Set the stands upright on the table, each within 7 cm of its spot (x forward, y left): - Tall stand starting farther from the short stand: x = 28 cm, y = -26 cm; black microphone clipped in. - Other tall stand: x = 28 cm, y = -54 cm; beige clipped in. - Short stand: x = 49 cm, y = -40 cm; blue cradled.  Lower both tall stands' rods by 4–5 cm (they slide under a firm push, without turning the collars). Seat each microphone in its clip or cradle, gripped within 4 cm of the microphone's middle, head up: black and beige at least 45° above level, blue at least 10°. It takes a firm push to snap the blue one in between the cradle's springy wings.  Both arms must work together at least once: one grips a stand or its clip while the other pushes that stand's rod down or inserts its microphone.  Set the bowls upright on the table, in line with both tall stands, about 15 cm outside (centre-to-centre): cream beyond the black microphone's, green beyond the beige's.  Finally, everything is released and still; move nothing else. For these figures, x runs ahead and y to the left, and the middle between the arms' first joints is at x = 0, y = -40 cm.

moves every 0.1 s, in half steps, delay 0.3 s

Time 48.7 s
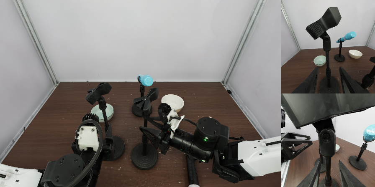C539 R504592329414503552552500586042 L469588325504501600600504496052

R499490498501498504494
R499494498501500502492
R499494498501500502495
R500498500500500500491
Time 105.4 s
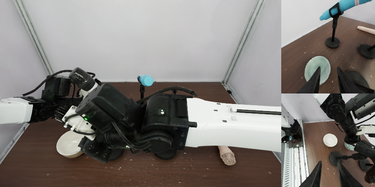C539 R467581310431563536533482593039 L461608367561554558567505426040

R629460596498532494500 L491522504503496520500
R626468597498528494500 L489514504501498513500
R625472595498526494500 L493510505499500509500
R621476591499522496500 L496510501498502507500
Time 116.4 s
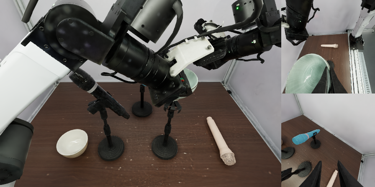C539 R550556369459560569579485559039 L530550314573562528515525404009

L601600472497492499492
L598616503498490501492
L592628522496490501492
L579632544496490501492
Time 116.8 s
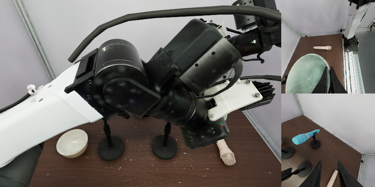C539 R550556369459560569579485559039 L544562301573564525512525404009

L571632556496490501492
L559630574496492500492
L550626590495490498492
L538628599495492498492
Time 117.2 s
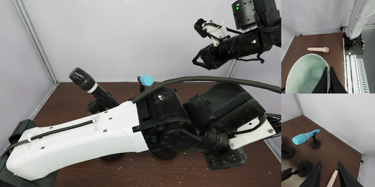C539 R550556369459560569579485559039 L558582301571566525512525404009

L532628595497494497492
L528624579
L528618566
L527604547
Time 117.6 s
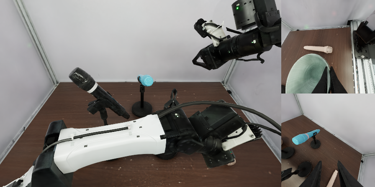C539 R550556369459560569579485559039 L565602314568568528516523404009

L526592535499502496492
L519574521
L514560514
L508536510
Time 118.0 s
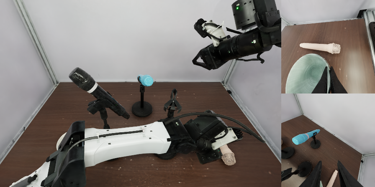C539 R550556369459560569579485559039 L568620324568567529518523404009

L505520509
L501510508
L497512508
L494516507
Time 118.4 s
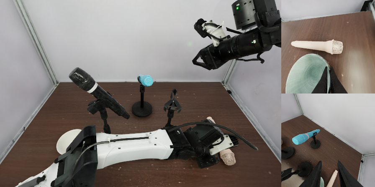C539 R550556369459560569579485559039 L570629325569567528517522404009

L491520505
L491520505
L491520505
L491518505
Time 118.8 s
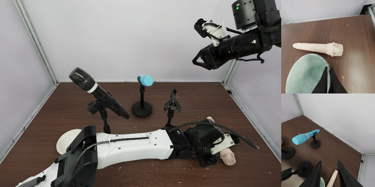C539 R550556369459560569579485559039 L571628325570565528518522404009

L491514505
L493510505
L496508501
L495508498
